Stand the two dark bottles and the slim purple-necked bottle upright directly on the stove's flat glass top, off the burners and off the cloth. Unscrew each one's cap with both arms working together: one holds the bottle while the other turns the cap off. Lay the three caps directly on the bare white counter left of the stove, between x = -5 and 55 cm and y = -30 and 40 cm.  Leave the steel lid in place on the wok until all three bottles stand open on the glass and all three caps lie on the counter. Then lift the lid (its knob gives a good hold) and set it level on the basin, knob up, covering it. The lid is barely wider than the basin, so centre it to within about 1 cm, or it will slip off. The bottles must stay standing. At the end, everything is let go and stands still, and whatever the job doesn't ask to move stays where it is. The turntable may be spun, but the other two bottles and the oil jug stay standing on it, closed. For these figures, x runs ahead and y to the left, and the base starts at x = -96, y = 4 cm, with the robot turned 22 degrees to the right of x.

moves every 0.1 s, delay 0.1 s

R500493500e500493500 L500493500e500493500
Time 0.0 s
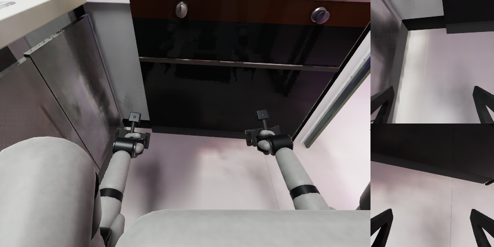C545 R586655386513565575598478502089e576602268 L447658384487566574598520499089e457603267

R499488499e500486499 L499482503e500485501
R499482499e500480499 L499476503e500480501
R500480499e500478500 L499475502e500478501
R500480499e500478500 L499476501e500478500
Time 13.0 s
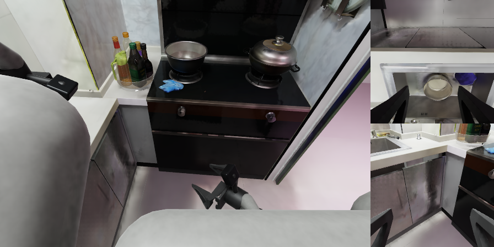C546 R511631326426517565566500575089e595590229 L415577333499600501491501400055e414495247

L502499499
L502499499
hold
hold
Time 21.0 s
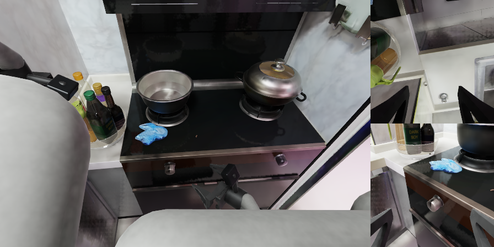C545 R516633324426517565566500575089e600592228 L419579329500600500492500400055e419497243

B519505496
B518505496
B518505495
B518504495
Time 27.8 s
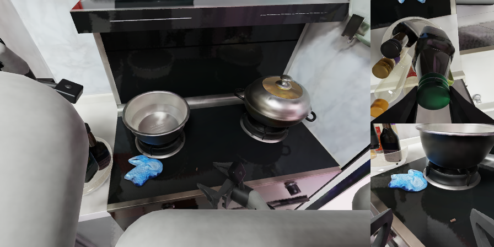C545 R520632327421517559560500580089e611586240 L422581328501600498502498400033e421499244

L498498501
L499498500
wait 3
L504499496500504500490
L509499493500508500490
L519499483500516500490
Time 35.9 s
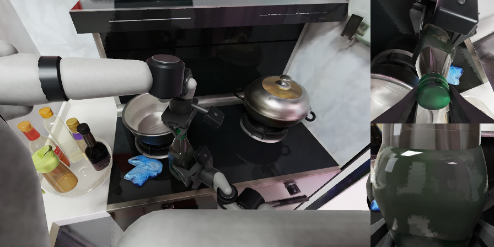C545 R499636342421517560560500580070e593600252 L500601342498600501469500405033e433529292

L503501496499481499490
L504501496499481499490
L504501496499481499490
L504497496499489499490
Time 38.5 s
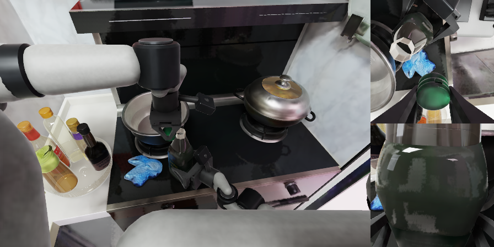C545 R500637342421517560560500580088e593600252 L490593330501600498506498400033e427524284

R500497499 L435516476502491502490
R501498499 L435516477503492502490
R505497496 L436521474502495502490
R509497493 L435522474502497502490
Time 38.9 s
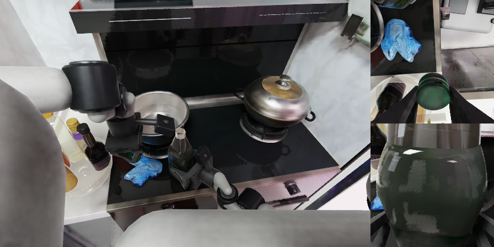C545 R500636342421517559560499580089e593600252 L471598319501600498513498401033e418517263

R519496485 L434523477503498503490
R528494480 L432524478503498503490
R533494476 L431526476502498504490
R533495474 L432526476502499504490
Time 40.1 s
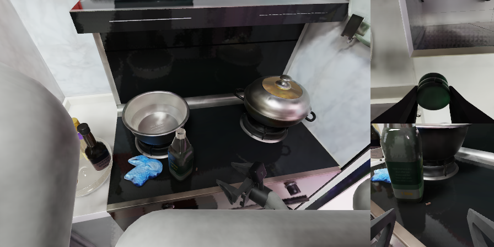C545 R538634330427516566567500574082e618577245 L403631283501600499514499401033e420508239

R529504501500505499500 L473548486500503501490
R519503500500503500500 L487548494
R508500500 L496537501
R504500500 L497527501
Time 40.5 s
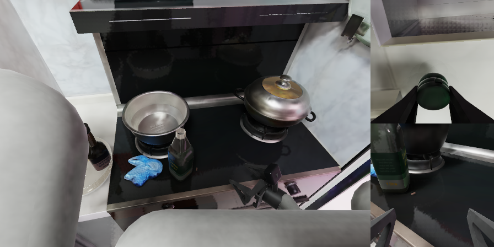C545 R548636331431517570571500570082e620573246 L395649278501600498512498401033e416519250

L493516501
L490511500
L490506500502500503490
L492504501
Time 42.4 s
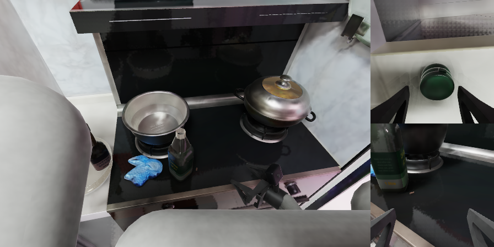C545 R549636331431516571572500570082e620573246 L394655279500600500512500401054e415524253

L505447501
L509439502
L516436506
L520437506
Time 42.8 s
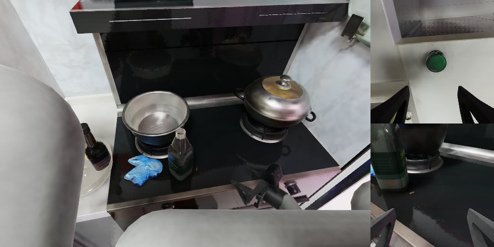C545 R549636331431516571572500570082e620573246 L396638279500600499512499401054e418511244

L526440508
L526441511
L525444521501501501500
L526447528501502501500
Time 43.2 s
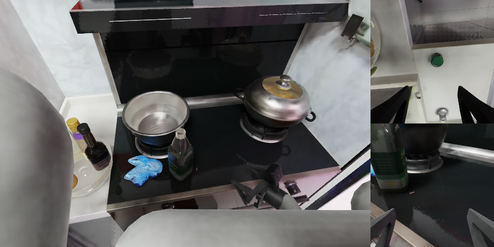C545 R549636331431516571572500570082e620573246 L407612284500600499511499401054e428499227

L526456538501505500500e504493495
L526462545501509499500e495498507
L523471548499510499500
L527479550498511498500
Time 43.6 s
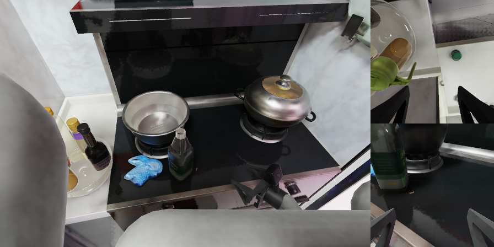C545 R549636331431516571572500570082e620573246 L414594300498600501502501400054e429496225

L525480560500512498500
L520483559500511499500
L518490559499512499500
L518496558498513498500
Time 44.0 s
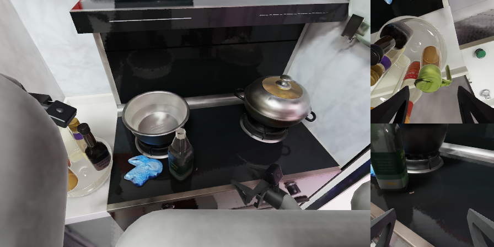C545 R549636331431516571572500570082e620573246 L421586324498600502487501401054e422502238

L516501549498513498500
L515503542498512498500
L509502527498508500500
L506502517499505500500
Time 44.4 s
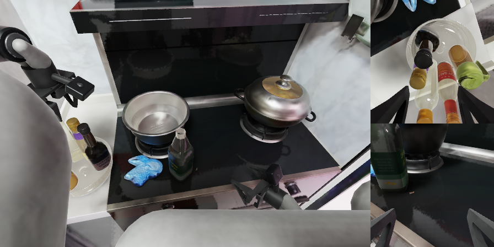C545 R549636331431516571572500570082e620573246 L425584344500600501472501404054e417510254

L505502506499503500500
hold
hold
hold
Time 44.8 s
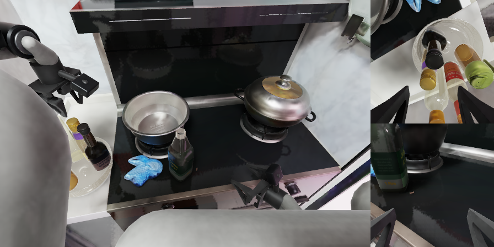C545 R549636331431516571572500570082e620573246 L426585347500600501469501405054e417512258

hold
hold
hold
hold
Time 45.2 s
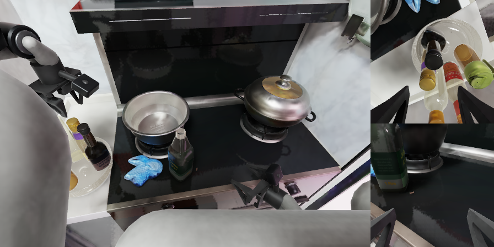C545 R549636331431516571572500570082e620573246 L426585346500600500469500405054e417512258

L500504500499502500500
L500508500499503500500
L499519500500507499500
L499526500500510499500
L499533500500510499500
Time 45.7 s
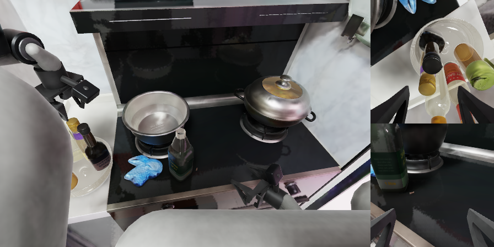C545 R549636331431516571572500570082e620573246 L426588346499600499464499407054e417514259

L501535501500509499500
L502528501500505499500
L502521500
L501513501
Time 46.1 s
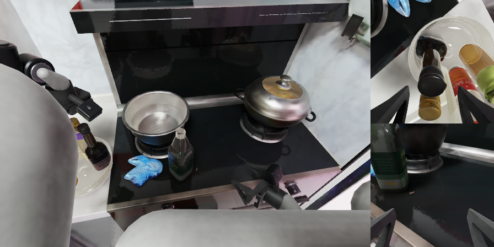C545 R549636331431516571572500570082e620573246 L425601346499600499453498412054e416519263

L499511500
L499507500501500500460
L500503500501500500460
L501500501501500500460
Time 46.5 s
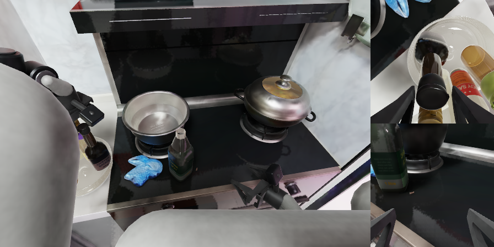C545 R549636331431516571572500570082e620573246 L426605346499600499452499412036e416521264

L500500500500499500471
L500500500500499500471
L500500500500500500471
L501495500
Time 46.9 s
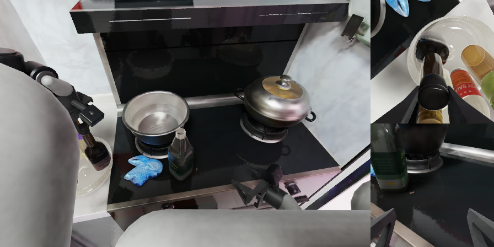C545 R549636331431516571572500570082e620573246 L425605346499600499453499412030e416521264

L501490500
L501481500
L500470501
L502458504
L499450506
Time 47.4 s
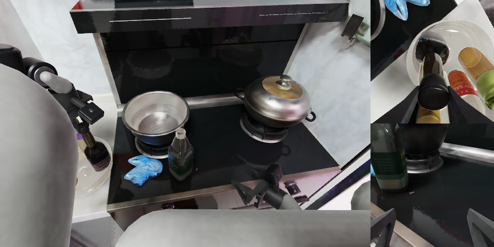C545 R549636331431516571572500570082e620573246 L427601345500600497452497412030e416519263

L499458506503500500490
L500469504
L501483501
L501488501
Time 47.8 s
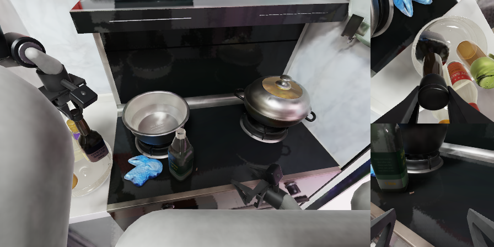C545 R549636331431516571572500570082e620573246 L426590346499600498453498412030e416515261

L501490503
L500490503
L500491502
L500495501
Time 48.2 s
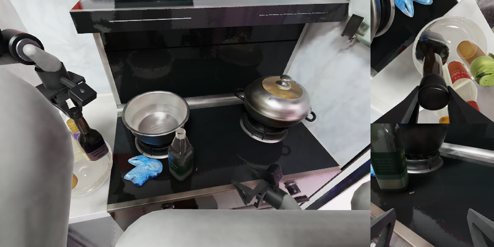C545 R549636331431516571572500570082e620573246 L426589346500600499452499412030e417515261

L500498500
hold
hold
L505499498500502500490
L510499495500504500490
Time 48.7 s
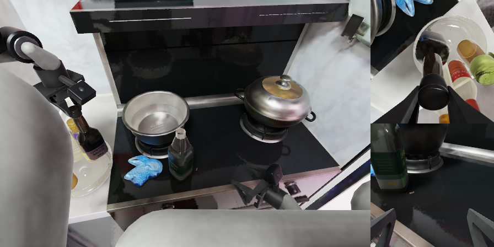C545 R549636331431516571572500570082e620573246 L426588346500600499452499412030e417514260

L524500486500509500490
L533501480500513500490
L541501476500516500490
L543501476501516500490
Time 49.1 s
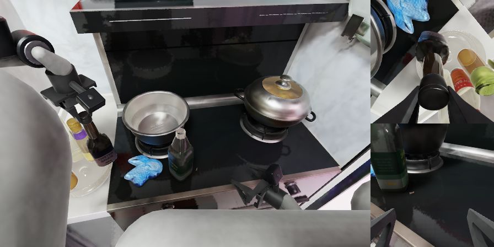C545 R549636331431516571572500570082e620573246 L438588340500600498440498420030e417512258

L545503474501518501490
L546506474501519500490
L546507475501519500490
L546508475501519500490
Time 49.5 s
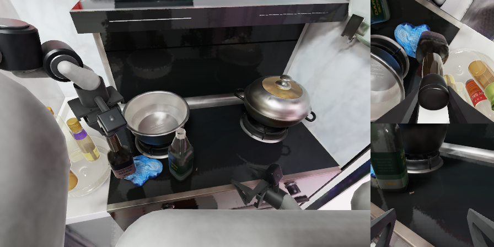C545 R549636331431516571572500570082e620573246 L454589331500600498424499435030e417511255

L548508475500519500490
L550509475500519499490
L553509476500520499490
L552510478500519500490
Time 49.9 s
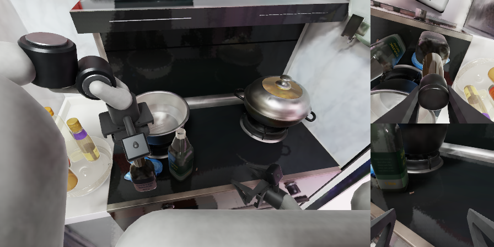C545 R549636331431516571572500570082e620573246 L473591321500600499410500457030e417512257

L554511484500519500490
L557512489499520499490e515518546
L559512497499520499490e524518553
L558508507501520500490
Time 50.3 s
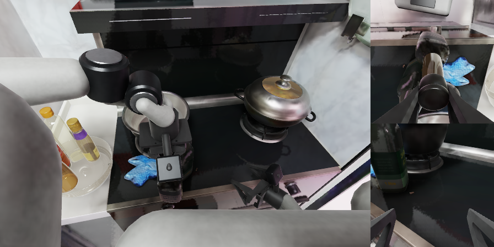C545 R549636331431516571572500570082e620573246 L496596314500600497401499485030e421521273

L557505522503521499490
L554509522500522499490
L548511530500521499490e546517547
L544511535500521499490e550511541
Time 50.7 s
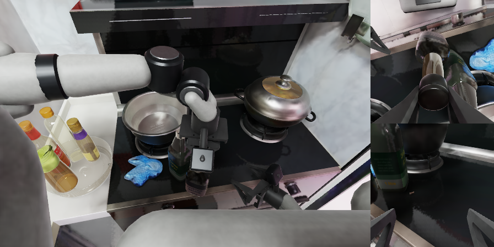C545 R549636331431516571572500570082e620573246 L515599323499600499401499514030e434530293

R496500504 L537509542501520500490
R493501508 L537506545501519499490
R482504518 L531513537500516499490
R474504527 L526521528499513499490e546512517
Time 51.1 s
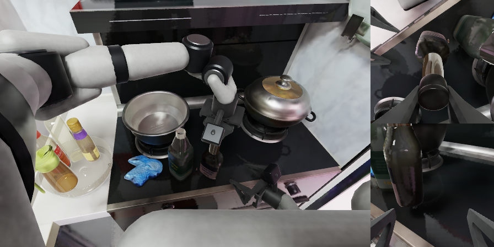C545 R547637332432517571572500569082e618576246 L528601342499600500408499539030e452535307

R468503533 L515524511498508500490e528508509
R467503534 L509520500499503500490
R473502529 L505514497
R479499523 L504514496
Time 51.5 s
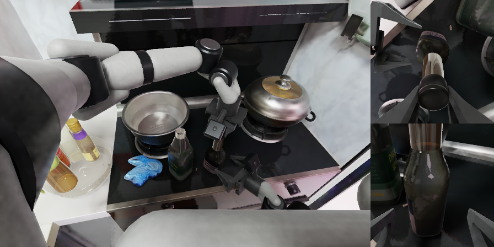C545 R537640343432517571572500569082e610587247 L531608348498600501412498547030e462539311

R485500516 L503509496
R487500511 L503505497
R492499506500499500460 L503504497
R496499503500499500460 L503504497
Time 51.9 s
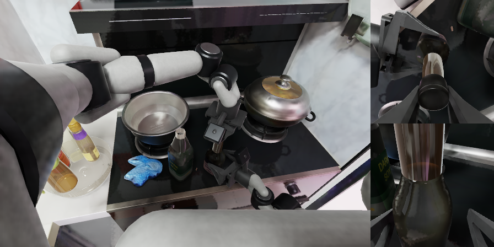C545 R532641349432517571572500569082e605592250 L531610347498600500412498547030e462540311

R497500501500500500460 L503505497
R500499503500501499460 L502505497
R500499503500501499460 L502504497
R499499502500500499460 L502503497
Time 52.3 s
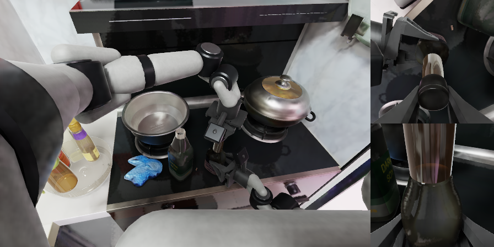C545 R531641348431516571572501570050e605592250 L532610348498600501412498547030e462540311

L502503497
L502503497
L502502496
L502502496
L501503497
L501503497
L501503497
L501503497
L501503496
L501503496
L501503496
L500503497
L500503497
L501502497499496499490
L501502497499492499490
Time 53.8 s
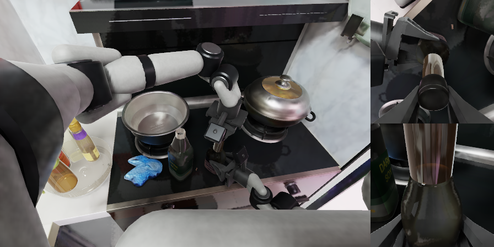C545 R531641349431517571572500570050e605592250 L532610348499600501412498547030e462540311

L499503496498485500490
L498503496498481500490
L498503495499480500490
L497503495499480501490e490490496
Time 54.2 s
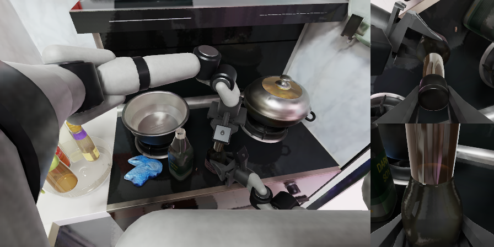C545 R531641349432517571572500569050e605592250 L532610348500600501403499526030e459540310

L497503495498481501490e493489496
L498502495498481501490
L498502495499480500490
L498502495499481500490
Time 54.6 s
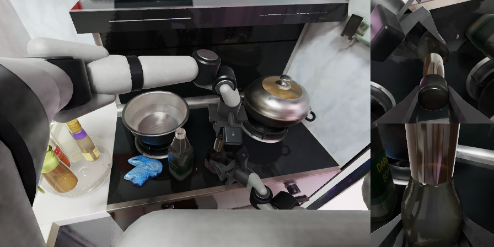C545 R531641349432517571572500569050e605592250 L532610349499600501400499497030e456537308

L498502494499481500490
L498502494498481501490
L498502494498481501490e499492498
L498502494498481501490e500492499
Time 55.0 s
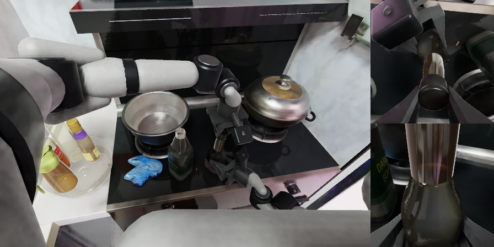C545 R531641349432517571572500569050e605592250 L532610348499600501405500469030e454537307

L498502495499481500490
L499502494499481500490
L499501494499481500490
L499500494498481500490
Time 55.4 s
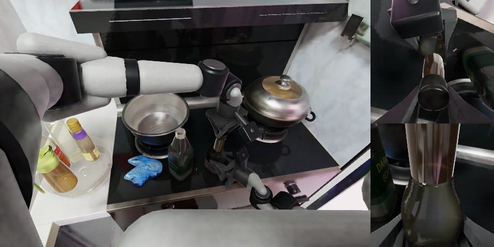C545 R531641349432517571572500569050e605592250 L532610348499600501416500446030e454535307

L500500494498481500490
L500500495498481500490
L500500495499481500490
L500500495499480500490e508498503
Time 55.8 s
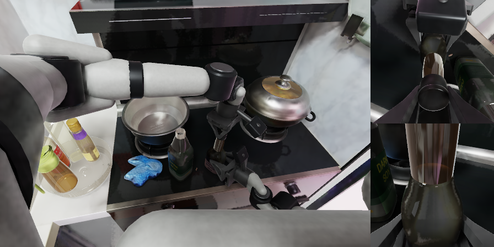C545 R531641349432517571572500569050e605592250 L532610348499600501434500425030e455536307

L500500495498481501490e509499503
L501500495498482501490
L502500494498481500490
L502500494498480500490
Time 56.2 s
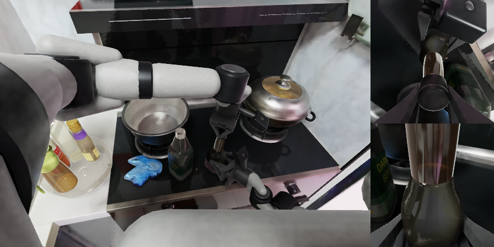C545 R531641349432517571572500569050e605592250 L532609348499600501462501408030e459537309

L501501495498481500490
L502501494498481499490
L502501495498481499490
L502500494497481499490
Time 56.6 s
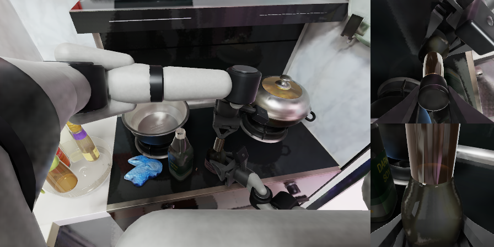C545 R531641349432517571572500569050e605592250 L532609348499600502486502401030e462539310

L502496495497489500490
L503492495498497500490
L503489497
L502488497
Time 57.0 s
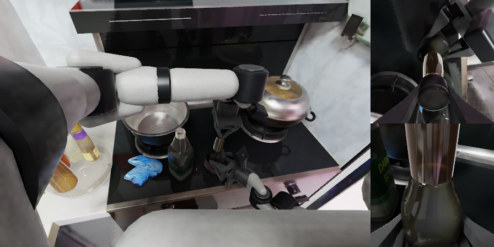C545 R531641349432517571572500570050e605592250 L532608348499600501504501400030e465542311

L502490497
L502494497
L501496497
L501496497
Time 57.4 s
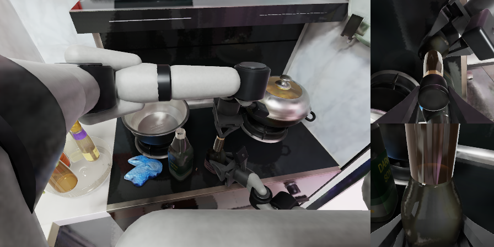C545 R531641349432517571572500570050e605592250 L532607348498600501504502400030e465540311

L501496497
L501496497
L501497497
L501497497
L501498497
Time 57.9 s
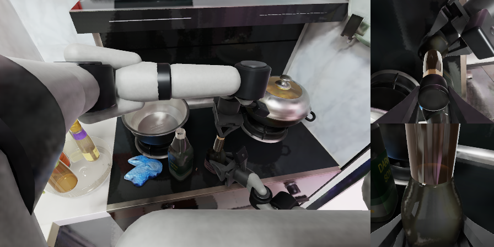C545 R531641349432517571572500570050e605592250 L532606348498600501504501400030e465540311

L501499497
L501500498
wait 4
L501494499
L501489499
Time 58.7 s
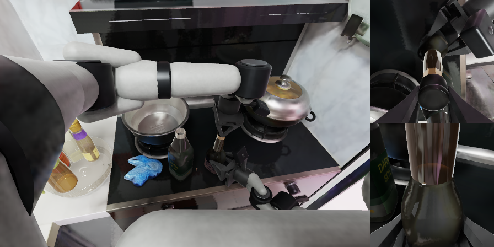C545 R531641349431517571572500570050e605592250 L532605347499600501504501400030e465539311

L500475499
L498463501
R501500500500500500529 L474461503504497501490
R501500500500500500529 L453467496504494501490
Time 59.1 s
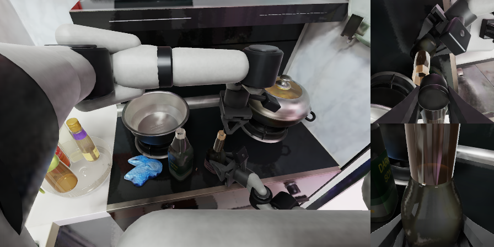C545 R531641349432517571572500570051e605592250 L535595343501600497500497400030e463533310

R501500499500500500526 L433485489503491502490
R501500499500500500507 L429494487503491502490
L429498485503492501490e442488464
R501499499 L429500487504491501490e444486457
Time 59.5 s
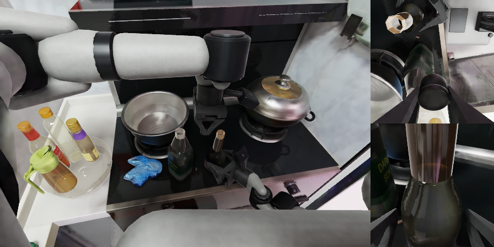C545 R531641349431517571572500570077e605592250 L517589334501600496504496400030e448527303

R504498496 L429499487504492502490
R507497493 L430500485504492502490
R516496484 L430504483503492502490
R522496477 L430507481503492502490
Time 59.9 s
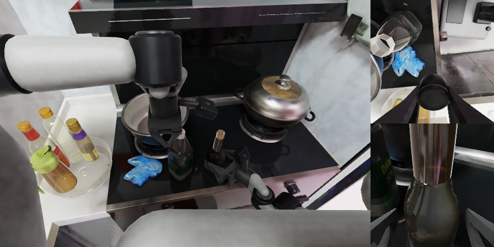C545 R532639348431516570571499570077e607590250 L490589323501600497511497401030e426520281

R527497472 L431512479503494502490e485457420
R528497471 L431510480505495503490
R531497474 L431511485507496504490
R533498477499501499500 L432515480505496504490
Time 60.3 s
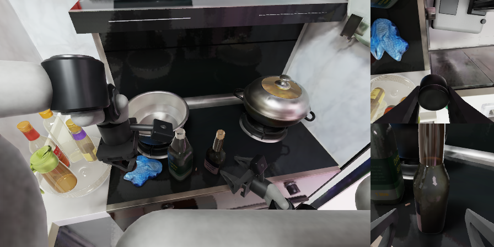C545 R541637339431516571572500570077e614582246 L471595311503600494513494401030e420509255

R537499485499505499500 L435517477504497503490
R538499490499507499500 L432518477504496504490
R539500496499508500500 L429520474504496504490
R540500499499508499500 L431521471503497504490e517497458
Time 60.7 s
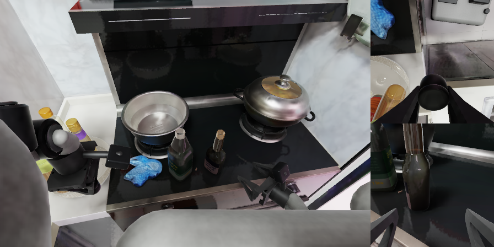C545 R555636333435516574575500566077e621572246 L451602300503600497514496401030e424504231

R540501501499508499500 L431521470502497504490e514499468
R537501501499507499500 L431517476504498505490
R528501501500505499500 L430518479505498505490
R519501500500504499500 L432524471502498504490
